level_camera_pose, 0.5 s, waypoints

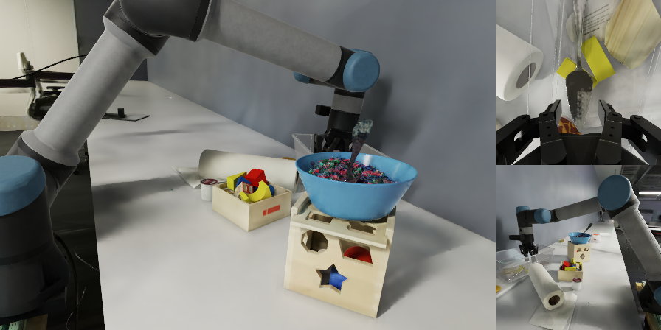R 241 273 847, -10 99 -3, 97 10 23, 46. Camera 350, 2 31 95, 100 -5 0
R560568462490599497597510523046

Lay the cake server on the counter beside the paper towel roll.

R559578460490599498597511523046
